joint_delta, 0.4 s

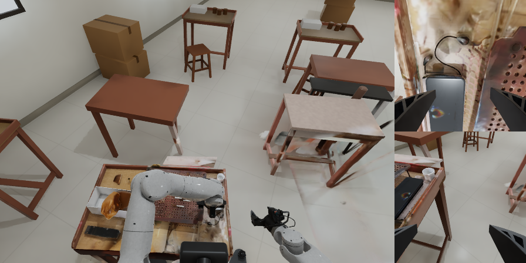R joints -6 21 -30 -133 73 8 -12, 359 -304 157, 78 23 -58, 26 -96 -3, 89. L joints 159 91 -139 -92 -11 -2 -49, 393 -48 103, 16 -1 -99, -6 100 -2, 81. Camera -64 22 1205, 68 2 -74, 4 -100 2

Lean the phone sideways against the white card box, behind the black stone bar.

R500500500500500500500499 L493531515522485483517501
